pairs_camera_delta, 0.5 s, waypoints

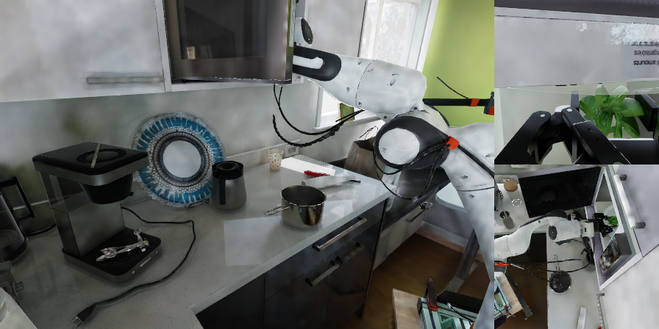R -99 -386 911, -77 -6 64, -63 28 -73, 58. Camera 561, 0 -93 -36

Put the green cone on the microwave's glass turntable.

grip=+15
